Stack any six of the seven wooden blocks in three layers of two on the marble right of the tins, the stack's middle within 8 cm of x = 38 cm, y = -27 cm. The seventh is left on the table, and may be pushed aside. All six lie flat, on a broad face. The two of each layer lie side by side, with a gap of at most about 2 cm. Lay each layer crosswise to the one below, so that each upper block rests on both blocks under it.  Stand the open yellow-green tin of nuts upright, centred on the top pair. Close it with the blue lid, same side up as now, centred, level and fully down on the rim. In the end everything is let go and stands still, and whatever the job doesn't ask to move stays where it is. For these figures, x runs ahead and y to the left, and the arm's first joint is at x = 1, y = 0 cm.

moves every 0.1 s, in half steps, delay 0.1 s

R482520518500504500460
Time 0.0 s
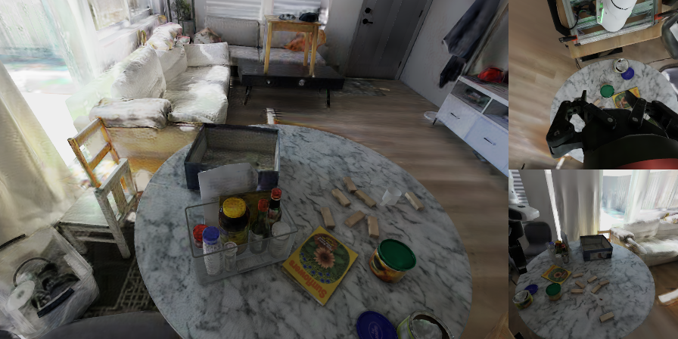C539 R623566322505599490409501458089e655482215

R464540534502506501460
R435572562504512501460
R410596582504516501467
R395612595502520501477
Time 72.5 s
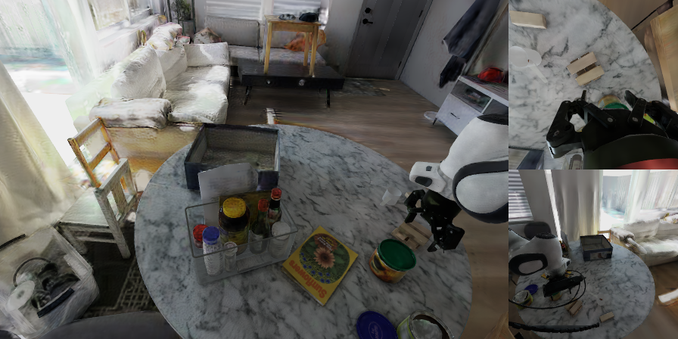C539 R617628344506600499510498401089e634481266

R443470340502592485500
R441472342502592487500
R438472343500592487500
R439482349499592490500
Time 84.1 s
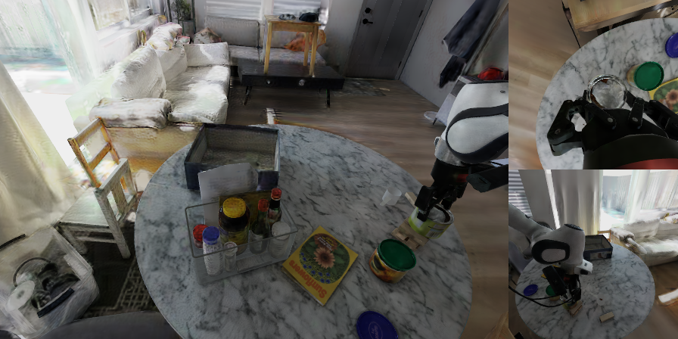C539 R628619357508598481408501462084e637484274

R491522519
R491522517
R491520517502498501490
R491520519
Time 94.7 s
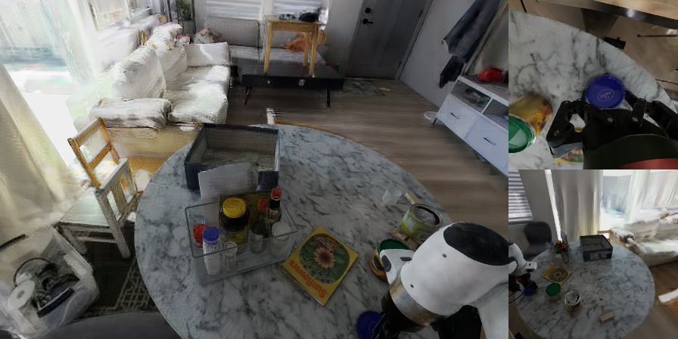C539 R578648296500600500432500427088e618484269

R500502500498500501460
R502504499498502499460
R502504501498502499460
R502504501498500499460
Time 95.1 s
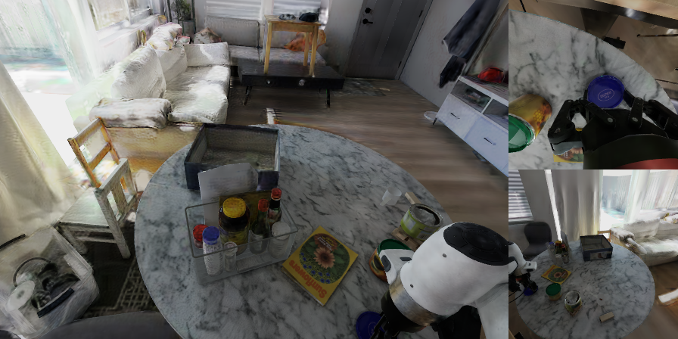C539 R578648296500600500432500427082e618484269

R502504501
R502504501
R501504502
R501504502
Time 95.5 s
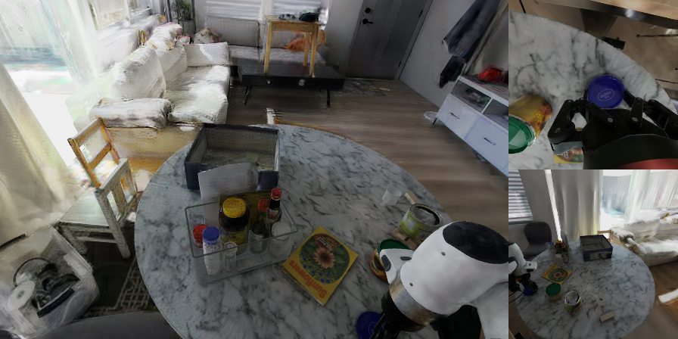C539 R578648296500600500432500427082e619484269

R501472502500502500490
R501442502
R515406521499512498490
R535376539503520495490
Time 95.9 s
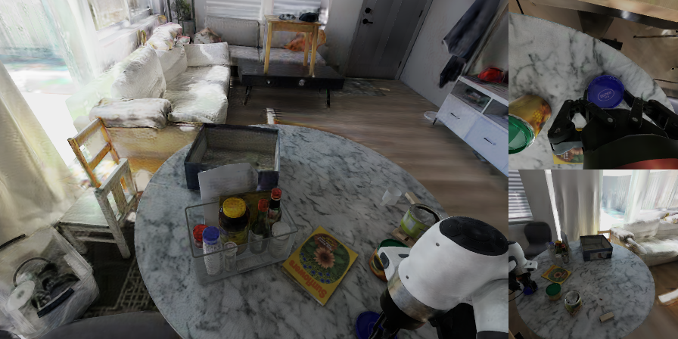C539 R576646296499600496430497428082e620483266

R558384560505522494490e545460332
R567400576506522494490
R569424581507520496490
R567446584503522495490
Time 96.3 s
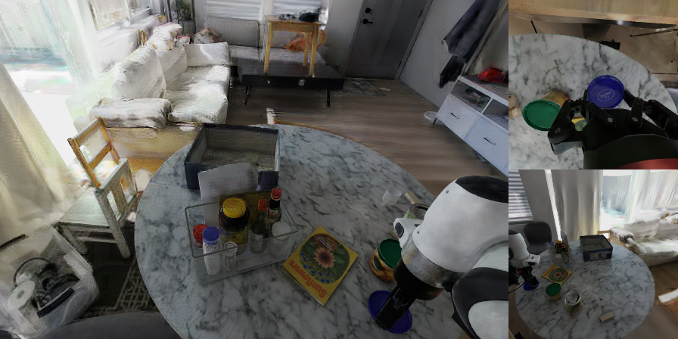C539 R583632303501600495423498436082e626478250

R563456583501522498490
R560460586499522498490
R541470565501514498490
R543470566501514496490
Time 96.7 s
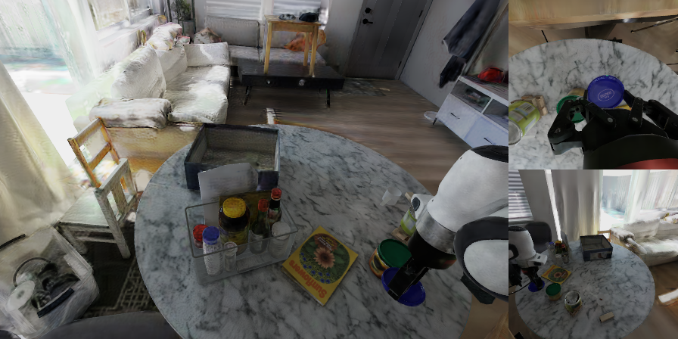C539 R592627314501600494416498446082e628477247

R544470568501514496490
R553466578500518494490
R541474565501514496490
R544474568501516496490
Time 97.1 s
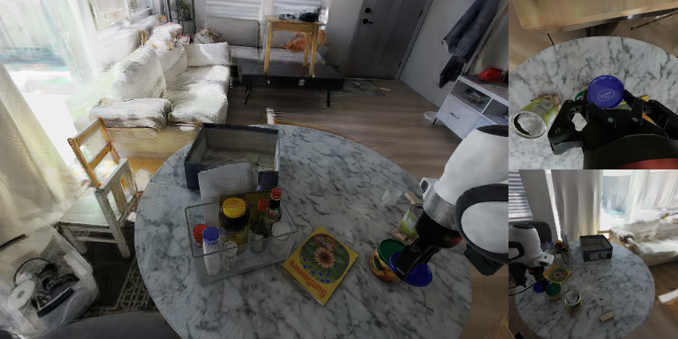C539 R598623322502600492412498452082e630477248

R544476570499518496490
R552474580498520494490
R541480567500516494490
R542480571498518494490
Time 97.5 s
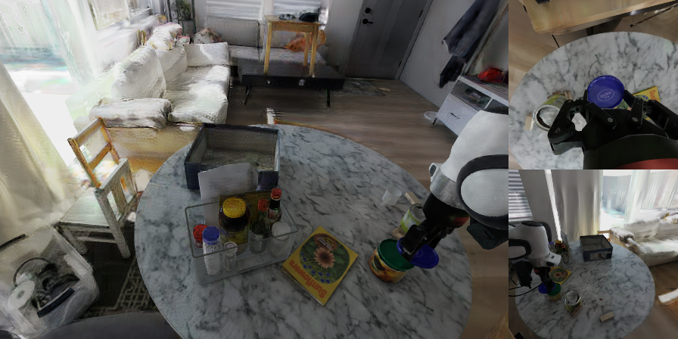C539 R605619330502600491409498458082e631477251

R543480573498520494490
R552476582498524494490
R541480567498518494490
R544482570498520494490
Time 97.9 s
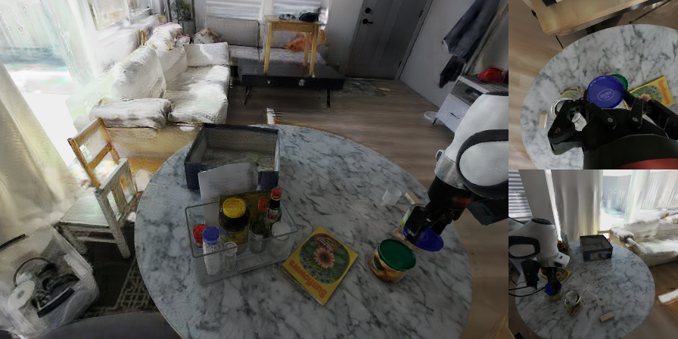C539 R611616339501599489406498466082e633478255

R547482573498520494490
R555480584498522492490
R546486568498518492490
R546494570498518492490
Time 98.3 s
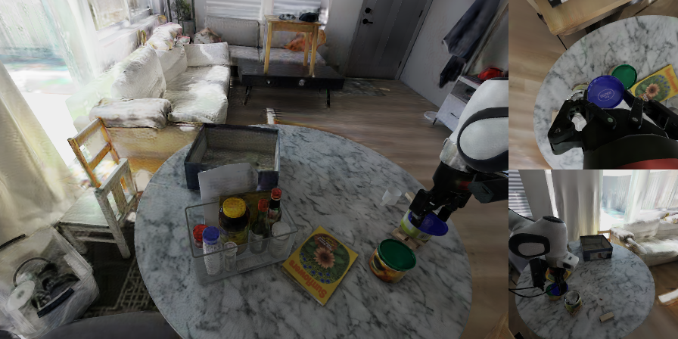C539 R617613348501599487403497474082e635479260

R543502566498518492490
R544504568498518492490
R543506564498518494490
R535506554500516494490
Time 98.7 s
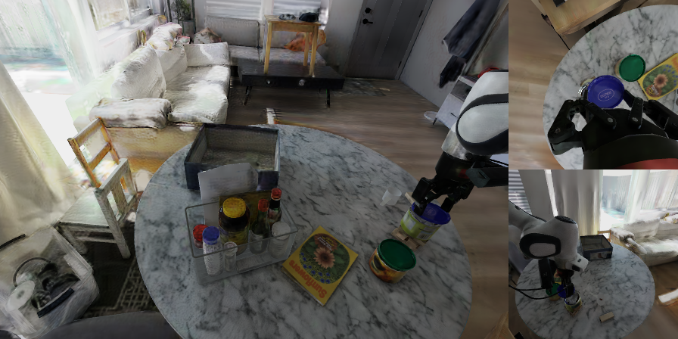C539 R623612355500599485402497481082e637481266

R527514542500512494490
R519520530500510492490
R515522523500510492490
R513522521500508492490
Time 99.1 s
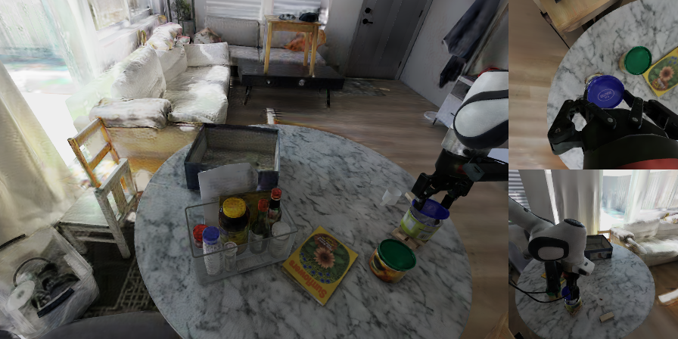C539 R626614360499599484401496486082e638482271

R515520521501508491490
R515520523502508493490
R515520523504508493490
R513516521504506493490
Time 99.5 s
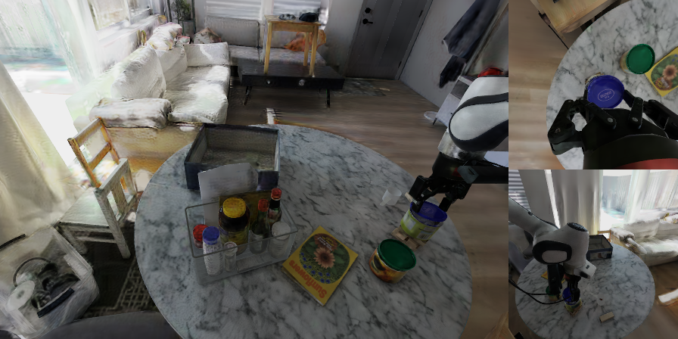C539 R626617360499598482401496488082e639484274

R513510521506506492490
R511506522506504492490
R511504522506504492490
R510504520506504492490
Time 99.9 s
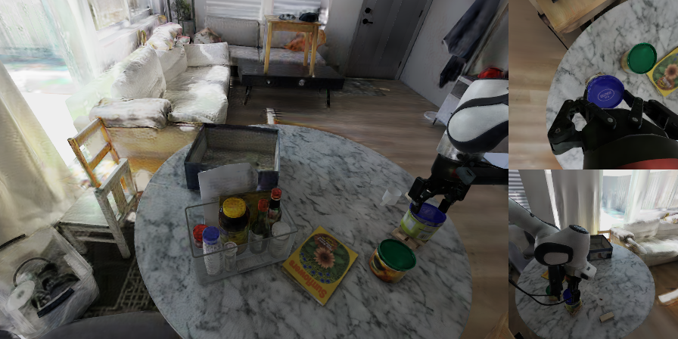C539 R626618360499598481401496489082e639484276

R510504520506504492490
R507504517505504494490
R504504511
R500502506
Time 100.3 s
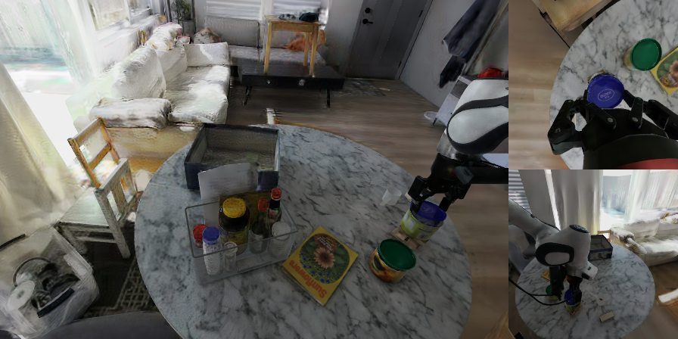C539 R628619362501599483400499490082e639485276

hold
hold
hold
hold
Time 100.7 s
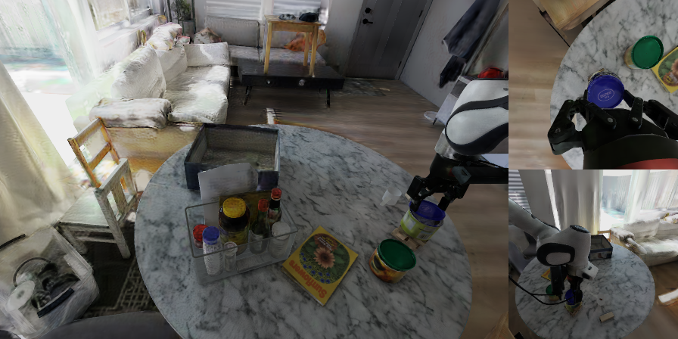C539 R628619363501599484400500491082e639485277

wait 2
R501502496
R500508494
R500508494
R500506494
R501506496
R501504496
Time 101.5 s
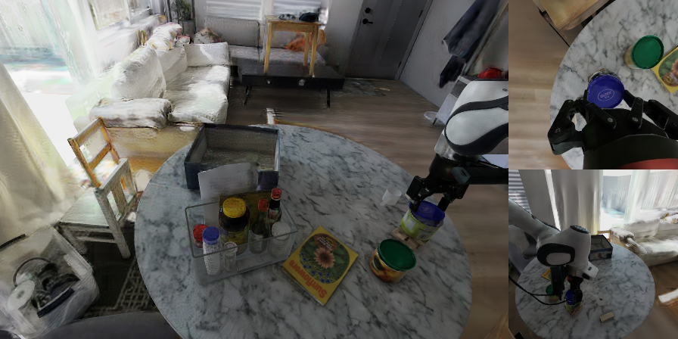C539 R628620363501599484400500491082e639485277

R501504496
R501504496
R500504492
R500502487
R502502485
R502498485
R502496487
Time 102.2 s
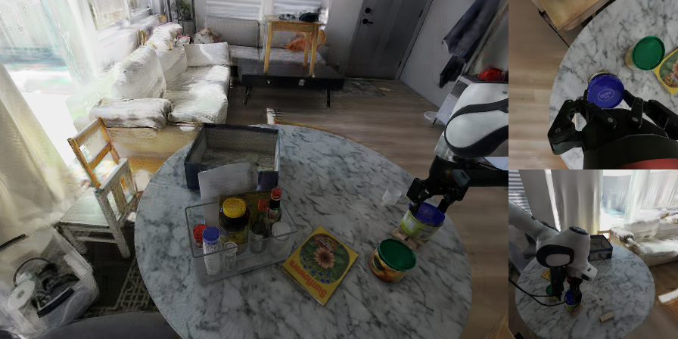C539 R628621362501599483400500491082e639485277

R502496487
R502496487
R502496487
R502496487
R502494487
R502494487
R501496489
